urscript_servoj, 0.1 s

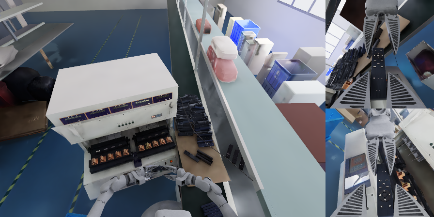R joints -60 -37 -21 -103 -26 25 32, 432 41 99, 39 84 -37, 69 0 73, 61. L joints 64 47 9 -90 20 -44 -27, 448 119 92, 47 -80 -38, -65 -2 -76, 36. Camera -41 20 1322, 69 4 -72, 4 -100 -2
servoj([-1.0443, -0.6407, -0.3590, -1.7993, -0.4452, 0.4362, 0.5653]) # right
rq_move(125) # right
servoj([1.1171, 0.8279, 0.1502, -1.5634, 0.3466, -0.7614, -0.4711]) # left
rq_move(178) # left

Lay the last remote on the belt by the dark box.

servoj([-0.9787, -0.6024, -0.4084, -1.7506, -0.5219, 0.4601, 0.5321]) # right
rq_move(121) # right
servoj([1.1196, 0.8271, 0.1484, -1.5673, 0.3444, -0.7609, -0.4696]) # left
rq_move(255) # left
